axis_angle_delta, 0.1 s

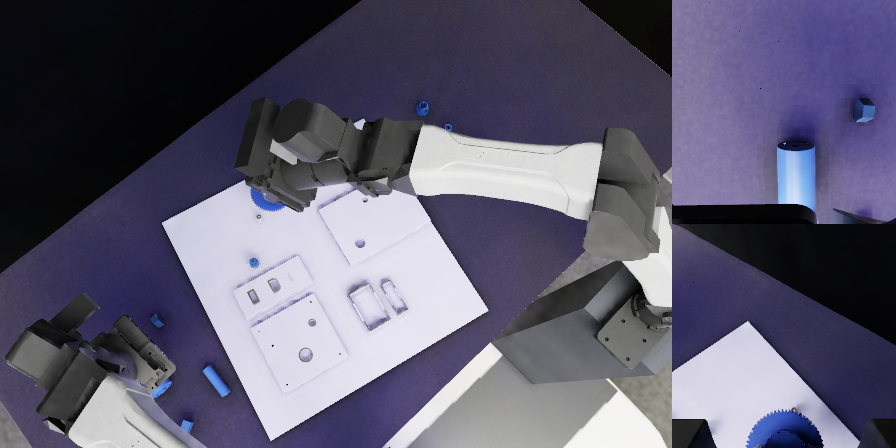R 515 63 106, 61 45 -65, 59 -81 0, 30. L 428 383 55, 25 2 -97, 4 -100 -1, 61. Camera 236 198 880, 22 -20 -95, -68 -73 0

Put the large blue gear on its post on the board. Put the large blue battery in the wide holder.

right position: 0.5 3.3 -2.5; rotation: -0.30 0.50 -0.81 3.1; gripper: 0.0
left position: 0.2 -0.5 1.3; rotation: -0.34 -0.78 -0.53 1.8; gripper: 6.1
